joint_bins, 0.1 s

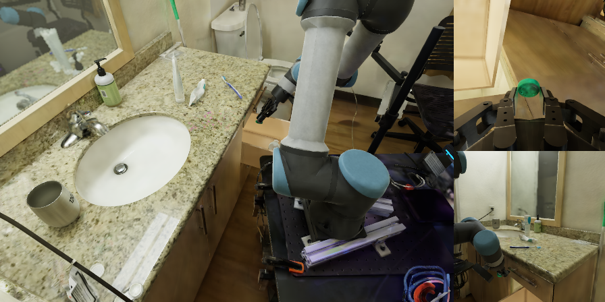R joints -282 -55 111 -119 -59 79, 501 160 -99, -27 59 -76, -93 4 36, 29. Camera -353 322 618, 67 -1 -74, -1 -100 0

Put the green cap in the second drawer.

132 142 121 116 124 117 0
